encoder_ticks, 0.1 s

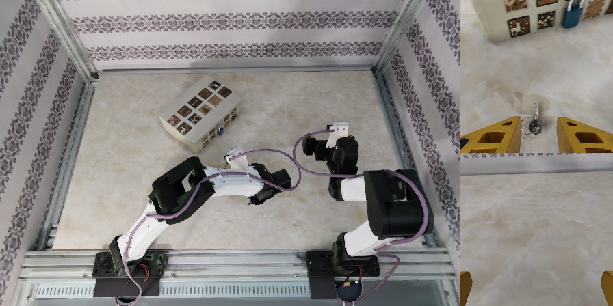R joints 2 88 19 48 -1 3, 378 -292 85, 93 4 -37, 3 -100 -3, 93. L joints -65 130 88 -55 -57 -97, 295 10 37, 73 42 -53, 49 -87 -1, 22. Camera -163 -4 953, 49 2 -87, 0 -100 -2
2067,3054,2266,2589,2033,2083,93,1305,3529,3051,1426,1399,940,22

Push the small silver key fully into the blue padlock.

2067,3054,2266,2589,2033,2083,93,1317,3542,3026,1487,1403,968,22
